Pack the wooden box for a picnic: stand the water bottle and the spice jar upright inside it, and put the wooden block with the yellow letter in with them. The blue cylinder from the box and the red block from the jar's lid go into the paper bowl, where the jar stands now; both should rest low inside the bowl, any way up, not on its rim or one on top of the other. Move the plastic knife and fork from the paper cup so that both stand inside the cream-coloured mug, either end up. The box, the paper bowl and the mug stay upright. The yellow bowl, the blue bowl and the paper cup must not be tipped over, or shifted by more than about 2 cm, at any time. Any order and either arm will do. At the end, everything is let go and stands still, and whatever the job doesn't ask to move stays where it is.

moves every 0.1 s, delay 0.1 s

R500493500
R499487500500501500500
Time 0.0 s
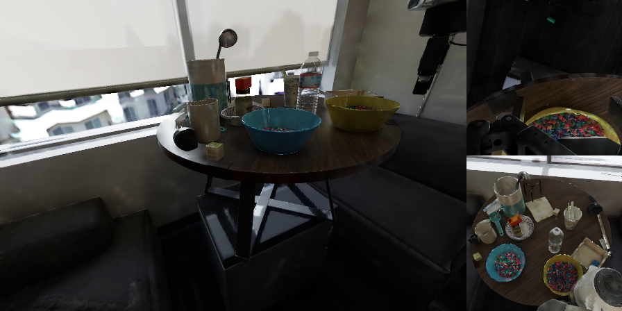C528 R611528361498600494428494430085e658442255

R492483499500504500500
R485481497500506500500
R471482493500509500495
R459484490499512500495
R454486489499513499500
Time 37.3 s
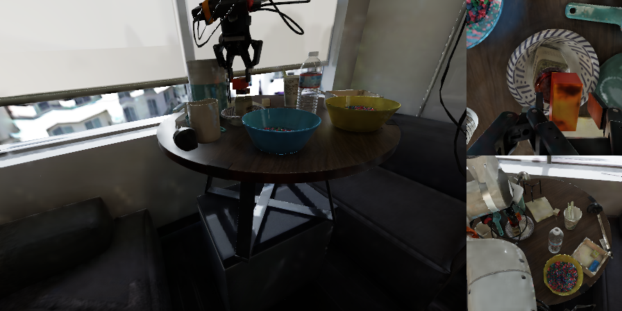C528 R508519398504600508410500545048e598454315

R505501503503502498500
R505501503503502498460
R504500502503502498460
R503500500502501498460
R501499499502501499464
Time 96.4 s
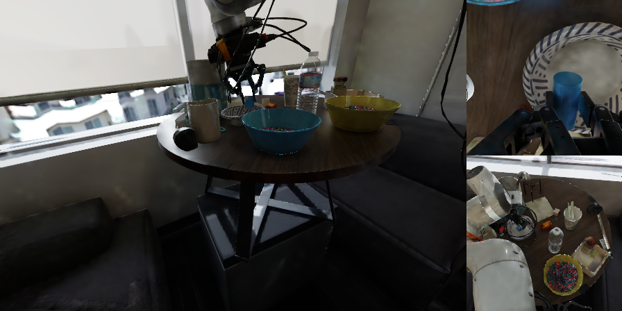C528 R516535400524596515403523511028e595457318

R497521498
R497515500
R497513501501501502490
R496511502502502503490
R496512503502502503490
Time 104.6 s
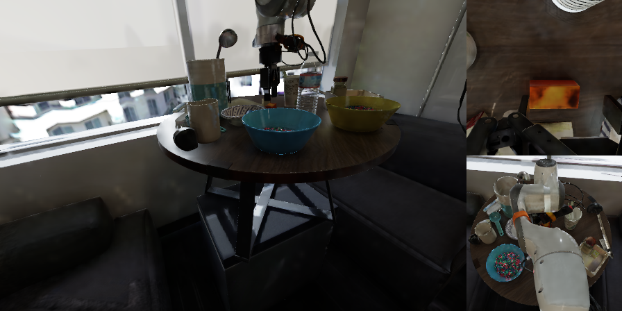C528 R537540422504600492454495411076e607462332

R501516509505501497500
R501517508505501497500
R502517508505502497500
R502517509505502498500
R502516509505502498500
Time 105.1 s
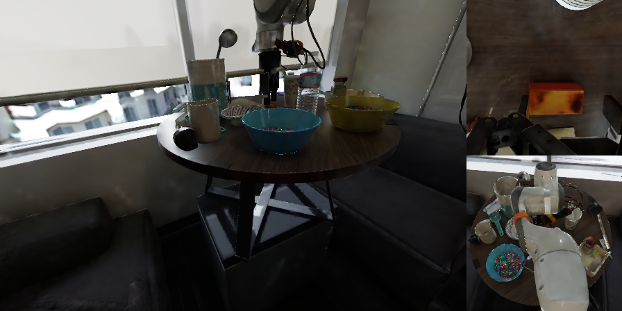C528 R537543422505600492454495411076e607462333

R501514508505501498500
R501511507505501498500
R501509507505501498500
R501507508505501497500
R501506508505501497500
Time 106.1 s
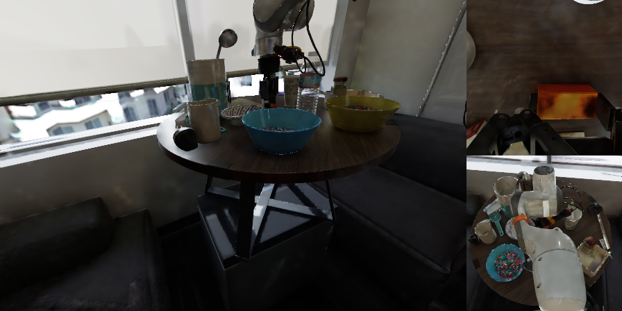C528 R537547424506600496453499412059e606463333

R502502500500500500460
R502502500500500500460
R502502500
R502502499
R502502499
R502502499
R502502499
R502502499
R502502499
R502502499
R502502499
R502502499
R502502499
R502502499
R502489499
R502476499
R500459497500496500490
R498442495499492500490
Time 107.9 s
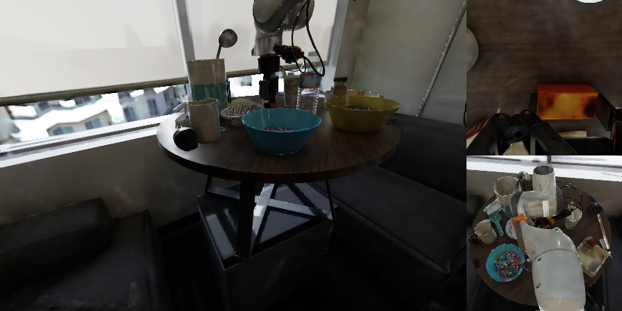C528 R537546425506600497453501412059e606462333

R493438489499490499490
R488441486498489499490
R482454480498489499490
R477465477498488500490
R471478473498488500490
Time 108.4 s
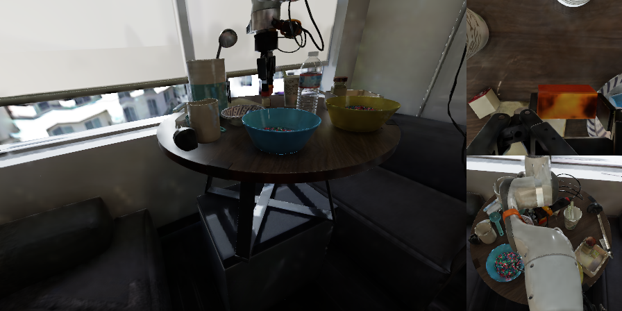C528 R533529422507600499460502408059e605460330

R468485469498487499490
R475488473497489499490
R474493473497488499490
R473496473497488499490
R472499474498488499490
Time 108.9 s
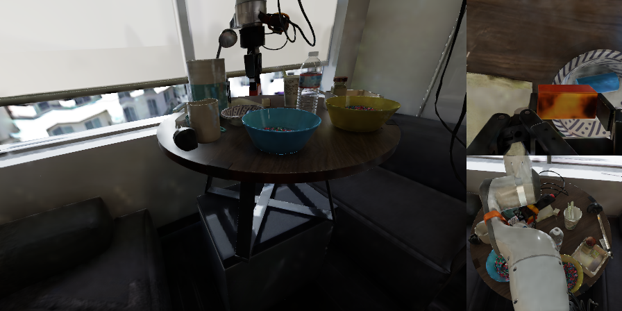C528 R521527412507600500471502404059e601460327

R476499477498490499490
R479501481498491500490
R482502485498492500490
R485502488498492500490
R486502490498493501490
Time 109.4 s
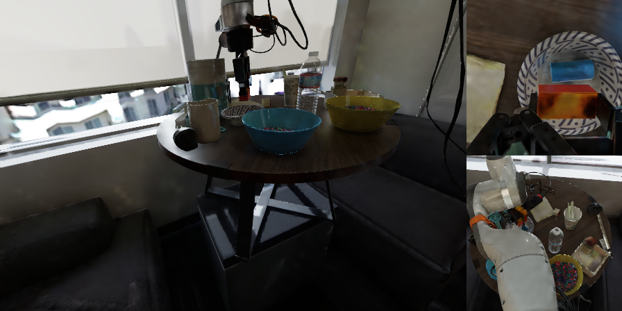C528 R512529404508600500479502402059e598461325

R487500492498493501490
R489499494498494501490
R491500496499494501490
R492501498499495501490
R493502498499495501490
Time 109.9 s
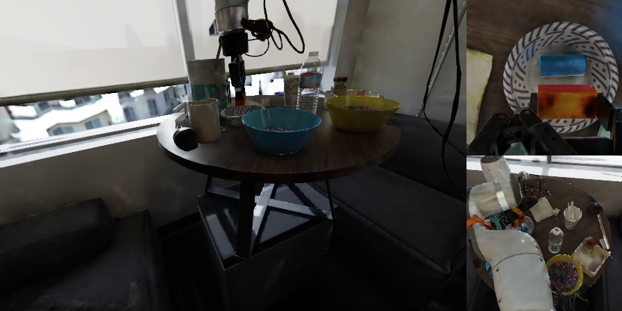C528 R509532401509600500483501401059e596462325

R494503499499495501490
R495501499499495502490
R496498499499496502490
R497496499499496501490
R498495499499497501490
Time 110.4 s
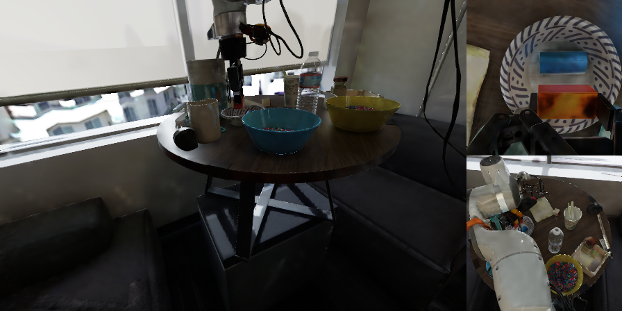C528 R508534401508600500485501401059e596462325

R498494499499497501490
R498494499499497501490
R498494499499497501490
R500495500
R501495501
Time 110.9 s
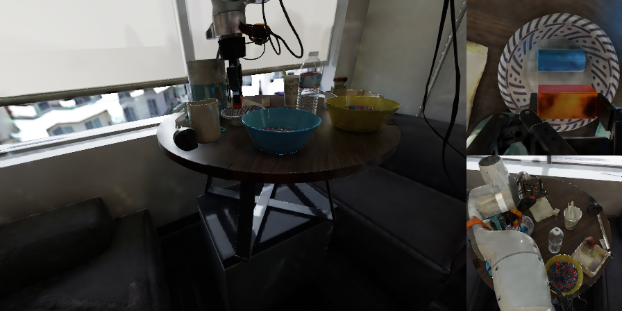C528 R507533400508600500487501401059e596462325

R502497501
R502498501
hold
R501500498
R501500498
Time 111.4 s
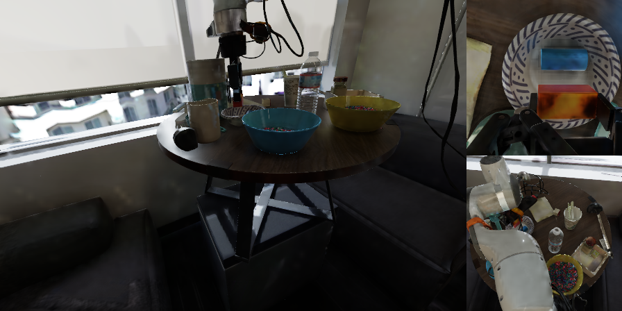C528 R507532401507600500488501401059e596462326

R501500498
hold
hold
hold
hold
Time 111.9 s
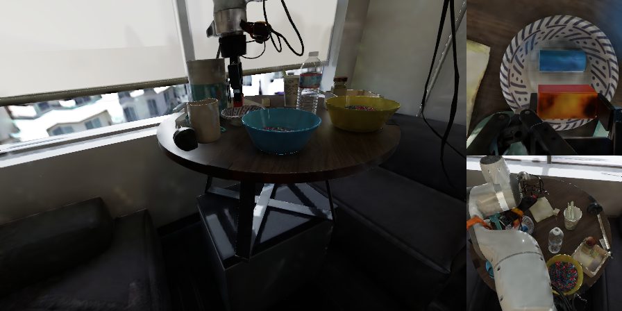C528 R508532401508600500488500401059e596462326

R500507501
R502514501
R502522501
R501526502
R500526503
R500520504
R500517504
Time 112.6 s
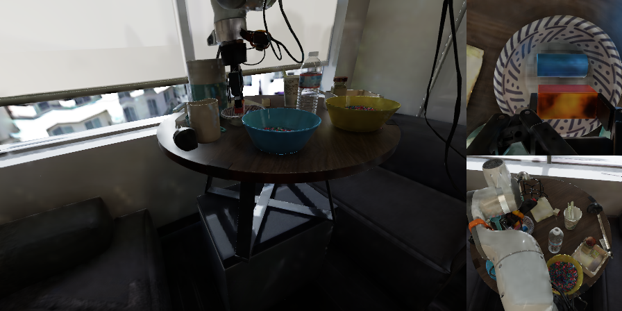C528 R508538400509600498489499401059e596463326

R500514504
R500514504
R500515504
R500516504
R500516504
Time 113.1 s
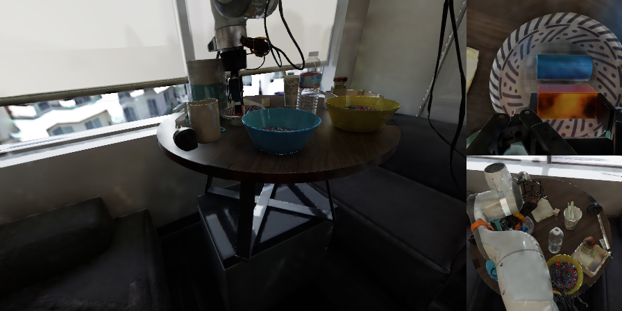C528 R508541400509600498489499401059e596464327

R500513504
R500509504
R501507504
R501507504
R501507504502501501514
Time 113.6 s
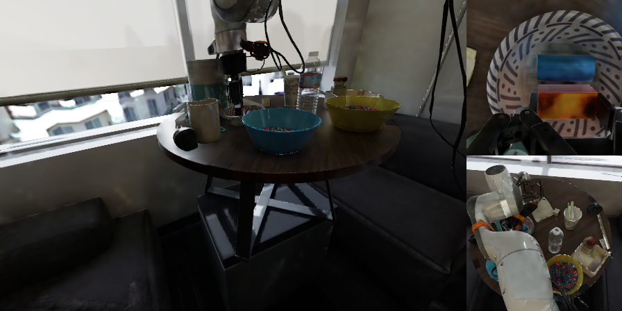C528 R508543400509600498489499401059e596464327

R501507504502501501507
R502507503501501501507
R503507502
R504506501
R504506501
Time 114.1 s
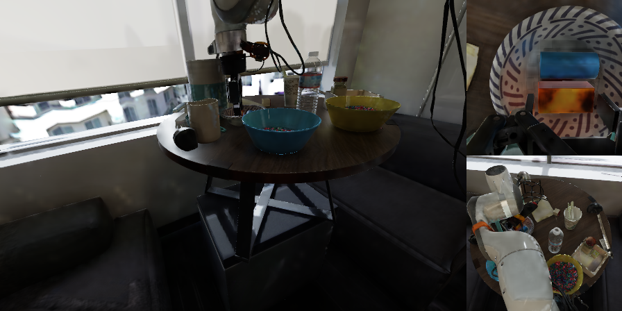C528 R507543401507600499489500401066e596464327

R504506500
R504506500
R504506500
R505506500
R505506500
R505506500
R505506500
R505506500
R505506500
R505506500
R505506500
R505506500
R505506500
R504494498
R504482497
R505472497500502500500
R506463497
R515452496499503502500
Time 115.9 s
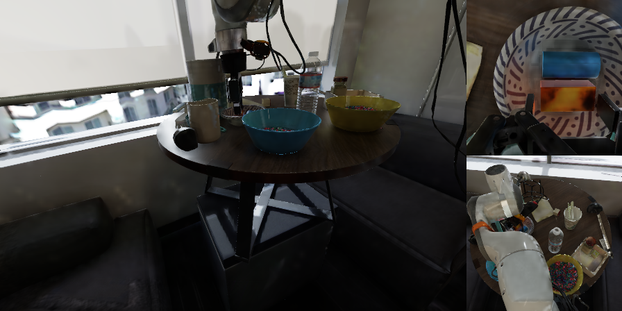C528 R507541402506600500489501401066e597462326

R524446496499504503500
R539442496498504504500
R551441494498504505500
R560443492497504506500
R566445490498503506500
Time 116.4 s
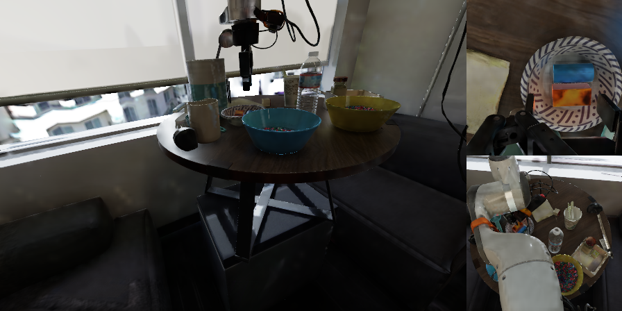C528 R517524405502600503483503401066e604455322

R568448488498503506495
R568450487498503507495
R566452486498502507495
R564452487498502507500
R563454487499502507500
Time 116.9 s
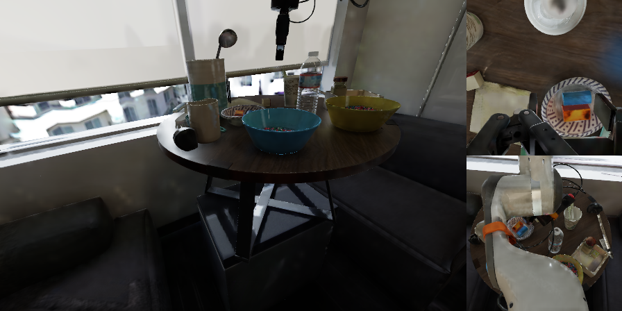C528 R541505407496600504477502403060e618443310

R561455487499502507500
R546467486498501506500
R531478485498499505500
R516488485497498504500
R507493486497498504500
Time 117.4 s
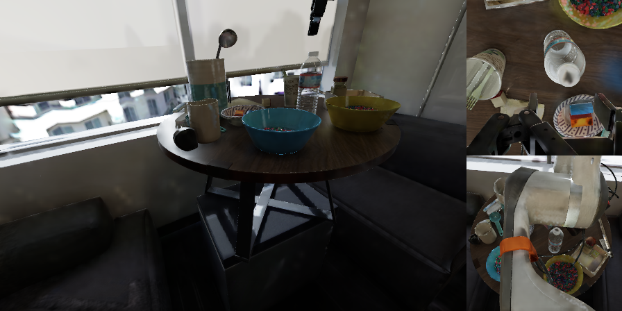C528 R562492408491599506473503404060e626438300

R504494488497498504500
R503493489497498503500
R501496490498498503500
R499499489498498503500
R498501489498498504500
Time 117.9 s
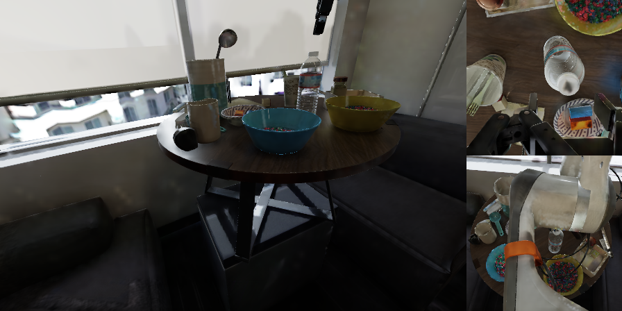C528 R565492407490599505472502404060e628437298

R497499490498498504500
R496496492499498504500
R495494494500498504500
R494493494500497504500
R494493494500497504500
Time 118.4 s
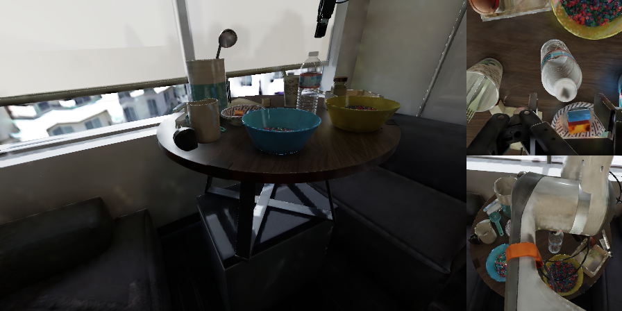C528 R566493406490599504472501404060e628437297

R496494495500498503500
R497496497
R499499498
hold
hold
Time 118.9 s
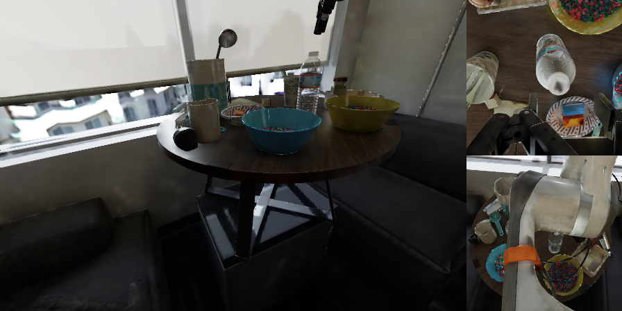C528 R565492404487599503474500403060e629437296

hold
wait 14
R498508502
R497517504
R496524503
R496528502
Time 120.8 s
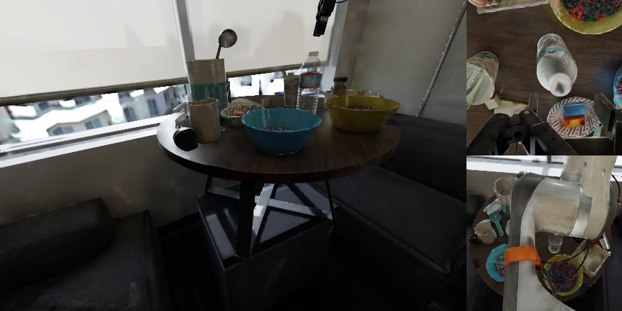C528 R564493405487599504474500403060e628437296

R496526501
R497520499
R497515499
R497513498
R497512498
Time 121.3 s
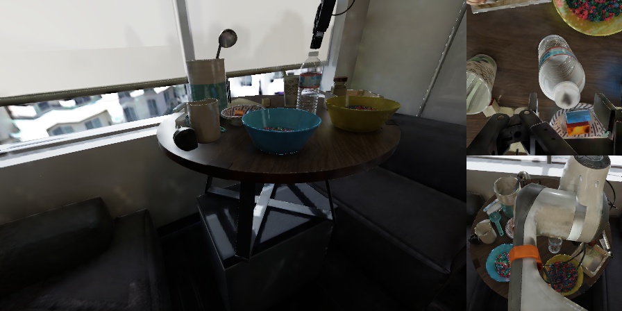C528 R564501406487599503474500404060e628437297

R497512498
R497512498
R497512498
R497509498
R497507498
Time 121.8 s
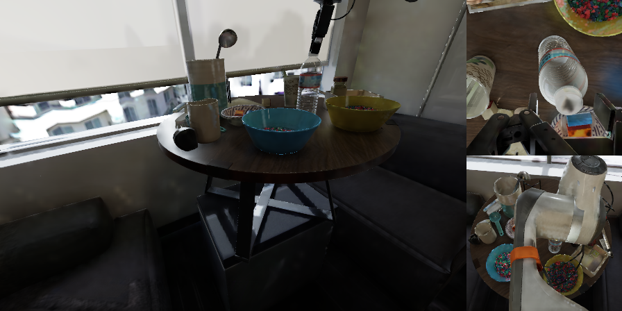C528 R563504406487599503474500404060e628437297

R498504498
R498503499
R498503499500499500460
R498503499500499500460
R498503499500500500460
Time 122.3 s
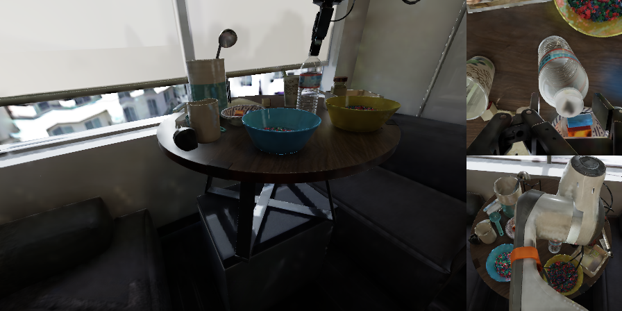C528 R563505406487599503474500404053e628437297

R498502499500500500460
R499501499500500500461
R500500500500500500469
R500500500500500500471
R500500500500500500471
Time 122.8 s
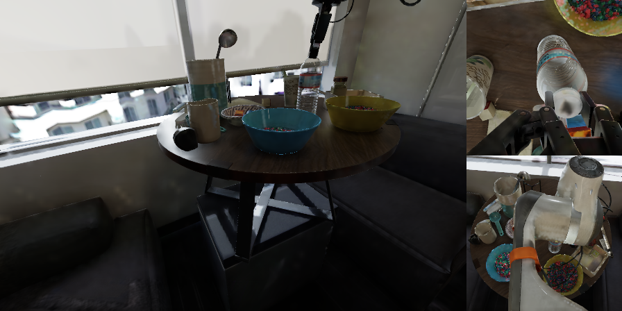C528 R563506405487599503474500403029e628437297

R500500500500500500471
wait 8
R500487499
R500475498
R501452497
R501430496
R504414497
R504430498
R506430500
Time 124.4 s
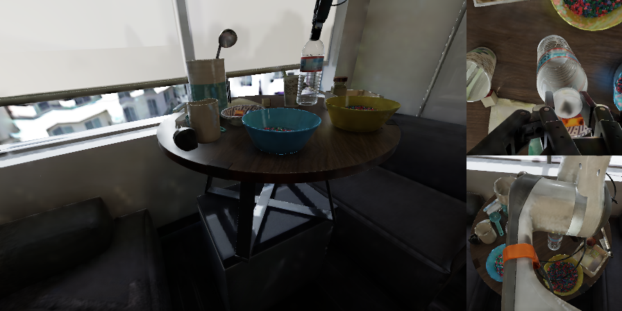C528 R562491405486599504476500403029e628437297

R511438501
R516438503499503499490
R524444507499503499490
R530451509
R538462510
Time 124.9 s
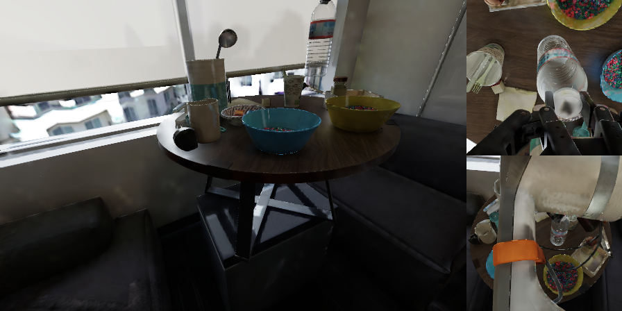C528 R567472404486599504475500403029e628438298

R545470511
R537479509
R539485508
R541490506
R545492505
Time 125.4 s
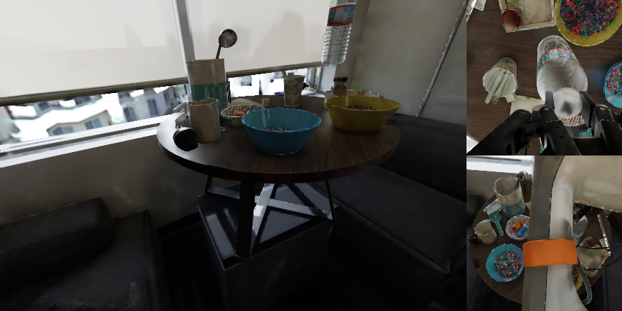C528 R580466408487599504473500404029e630438300

R549496504
R550501502
R546503498
R542510496
R539516495
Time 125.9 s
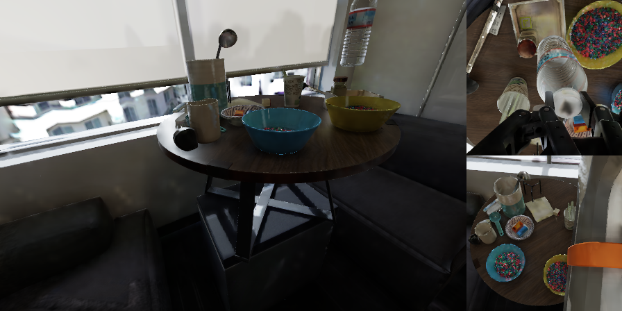C528 R597469412488599503474499404029e632438300

R527511494
R520515494
R515515494
R512516494
R510510494
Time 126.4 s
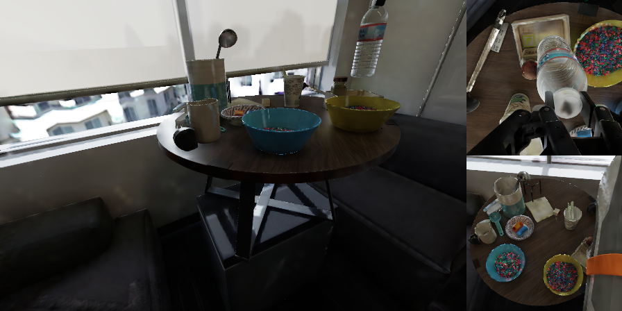C528 R606477412488599502474498403029e634437297

R508507493
R506504493
R505503494
R505502494
R505501495
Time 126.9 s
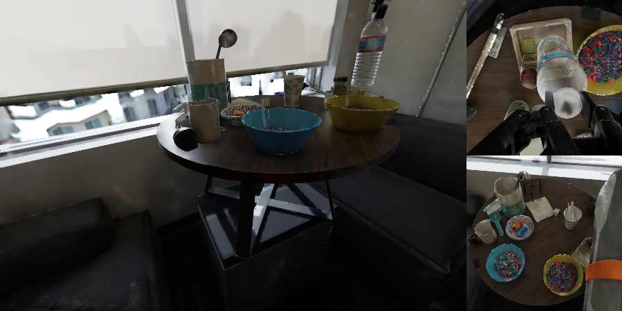C528 R607484412488599501474498403029e635436295

R504500495
R504499495
R504498495
R504495495
R504492496
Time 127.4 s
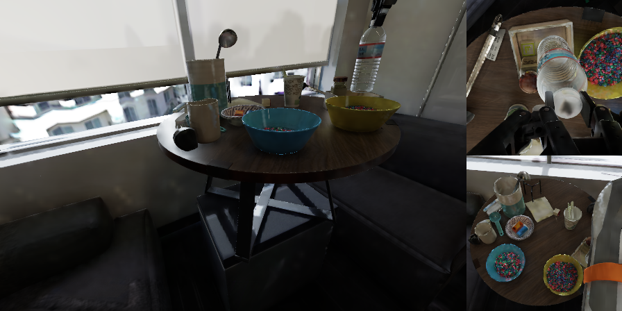C528 R608488412488599501474498403029e635436294

R504490496
R503488496
R503488496
R503488497
R503490497
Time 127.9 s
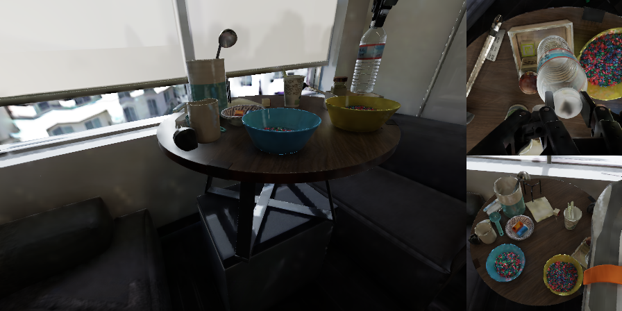C528 R608488412488599502474499403029e635436293

R502493497
R500497498
R498501499
R498502501
R498503502
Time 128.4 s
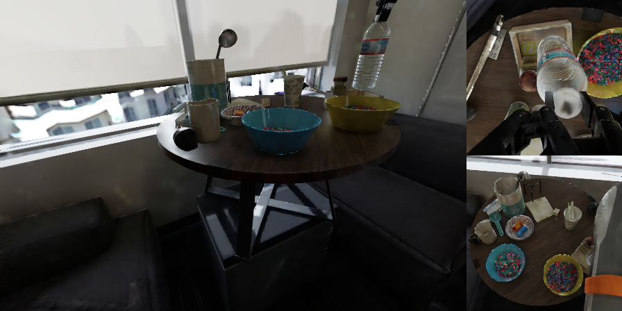C528 R609486410487599504474500403029e636436291

R500501502
R500500503
R500500503
R500500502
R500500502
R500500502
R500500502
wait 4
R500498501
R500498501
hold
